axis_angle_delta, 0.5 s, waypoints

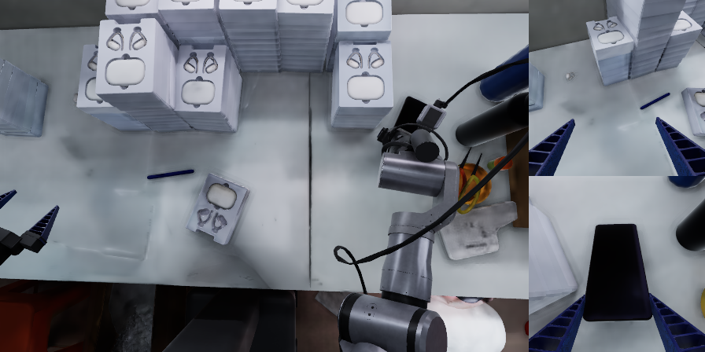R 522 -529 71, 50 -27 -82, -47 -88 0, 78. L 344 305 267, 79 -25 -57, -30 -95 -1, 103. Camera 328 -237 868, 12 9 -99, 2 -100 -9

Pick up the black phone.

right position: -16.2 8.5 3.6; rotation: 0.47 0.88 0.01 18.8; gripper: 3.7
